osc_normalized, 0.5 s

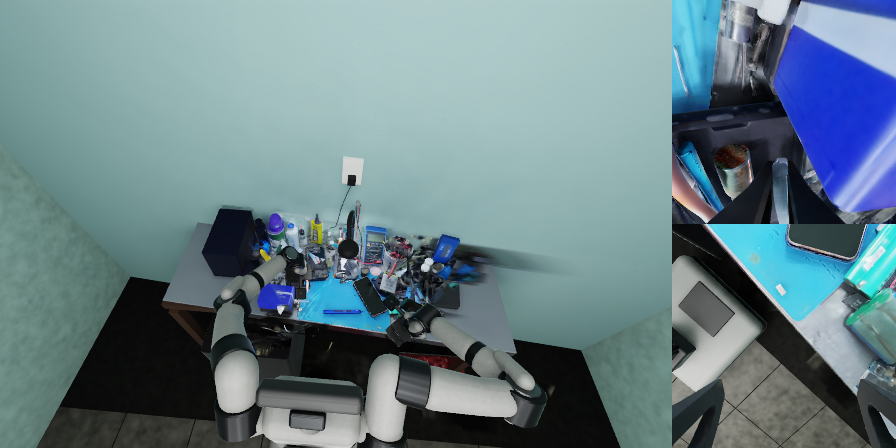R 318 -256 119, 18 18 -97, 70 -72 0, 84. L 519 155 37, 9 30 -95, -25 93 27, 9. Camera -100 -36 1203, 63 2 -78, 7 -100 3

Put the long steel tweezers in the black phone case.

[0.000, 0.000, 0.000, 0.000, 0.000, 0.000, -0.87, 0.003, 0.000, -0.002, 0.005, 0.001, 0.013, 0.52]
